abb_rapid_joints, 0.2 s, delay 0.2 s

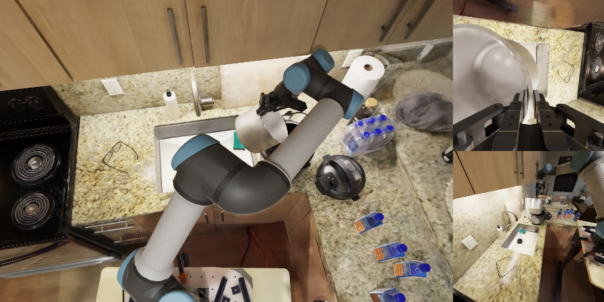R joints -221 -45 50 -66 -68 125, 657 -268 605, -8 57 -82, -12 81 57, 11. Camera 39 -131 1501, 45 0 -89, -1 -100 0
MoveAbsJ [-220.9,-45.3,49.6,-66.5,-67.8,125.3], vmax, fine, tool0;
g_MoveTo 10.5;

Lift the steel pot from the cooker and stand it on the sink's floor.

MoveAbsJ [-211.2,-55.7,69.4,-79.8,-63.5,134.8], vmax, fine, tool0;
g_MoveTo 0.0;
